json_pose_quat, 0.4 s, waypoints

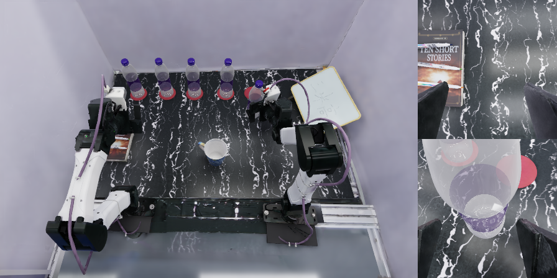R 444 -192 100, 86 43 -29, 44 -90 -2, 91. L 259 311 229, 81 1 -59, 1 -100 0, 90. Camera -214 -38 958, 49 5 -87, 6 -100 -3
{"right": {"position": [0.444, -0.192, 0.100], "rotation": [0.144, -0.783, -0.176, -0.579], "gripper": 0.091}, "left": {"position": [0.259, 0.311, 0.229], "rotation": [0.005, -0.891, -0.005, -0.454], "gripper": 0.090}}

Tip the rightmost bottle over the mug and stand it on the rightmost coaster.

{"right": {"position": [0.473, -0.183, 0.115], "rotation": [0.137, -0.768, -0.166, -0.604]}, "left": {"position": [0.260, 0.311, 0.230], "rotation": [0.003, -0.889, -0.006, -0.458], "gripper": 0.091}}
